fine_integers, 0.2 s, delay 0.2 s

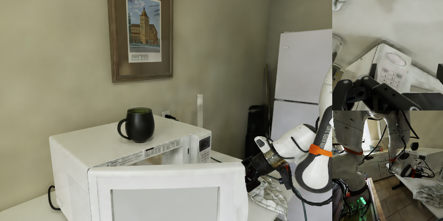R 575 -52 121, 67 14 -73, -45 86 -24, 88. Camera 232 736 595, 65 -73 -22, -74 -67 -1
57541,-5236,12106,-6716,22939,-729,8798

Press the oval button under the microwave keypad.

55722,-4858,12010,-6723,23154,-499,8790
